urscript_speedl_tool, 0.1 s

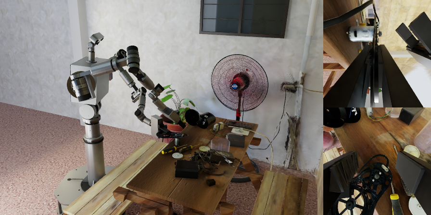R 117 730 1693, 59 73 34, 50 1 -87, 60. L 39 810 1737, 59 -1 -81, 0 -100 0, 6. Camera 875, 0 34 94, 100 0 0

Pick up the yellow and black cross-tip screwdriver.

speedl(in_tool([-0.049, 0.028, -0.051, 0.47, 0.05, -0.44]), a=5) # right
rq_move(44) # right
speedl(in_tool([0.000, 0.000, 0.000, 0.00, 0.00, 0.00]), a=5) # left
rq_move(253) # left
